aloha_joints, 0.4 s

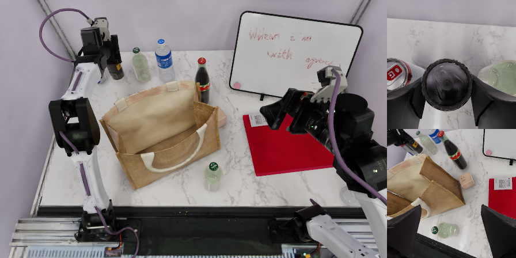R joints 20 48 75 -46 -5 27, 228 -184 372, 85 41 -33, 25 -86 -45, 85. L joints 5 128 110 -14 0 1, 622 361 153, 84 7 -53, 8 -100 0, 57. Camera -157 -1 970, 48 4 -87, 1 -100 -4
[0.089, 2.230, 1.927, -0.245, 0.000, 0.009, 0.67, 0.345, 0.842, 1.301, -0.798, -0.080, 0.470, 1.00]

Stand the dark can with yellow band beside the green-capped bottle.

[0.077, 2.293, 1.926, -0.210, -0.004, 0.009, 0.19, 0.345, 0.842, 1.301, -0.798, -0.080, 0.470, 1.00]
